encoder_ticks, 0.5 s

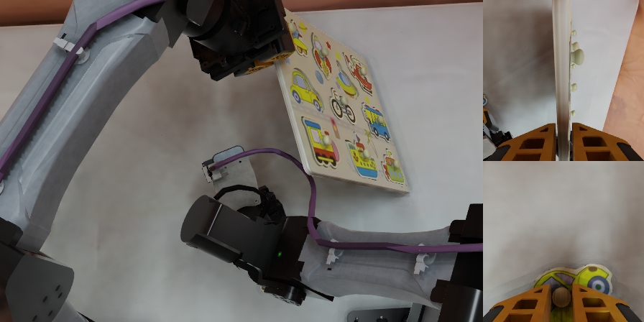R joints 65 88 31 -3 27 38, 196 16 17, 60 22 -77, 34 -94 0, 11. L joints -32 100 103 -68 24 -47, 305 -40 241, 11 -54 -84, 15 -82 55, 7. Camera -5 15 810, 31 -2 -95, -6 -100 0
2792,3046,2402,2013,2356,2480,11,1686,3191,3218,1270,2320,1510,7

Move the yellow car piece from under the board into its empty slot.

2791,2980,2447,1897,2358,2479,6,1686,3191,3218,1270,2320,1510,1
